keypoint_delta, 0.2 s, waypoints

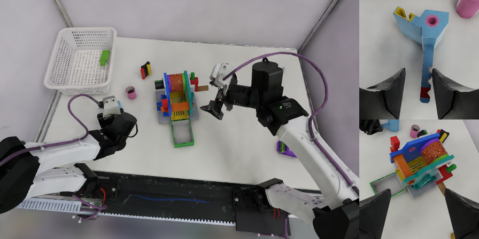R 98 577 388, -82 37 44, 36 -25 90, 85. L -246 788 393, -31 49 81, 94 5 34, 40. Camera 829, 1 89 46, 100 -1 0

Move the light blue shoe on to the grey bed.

R500501500499500495501498504 L501507523516500501514505506
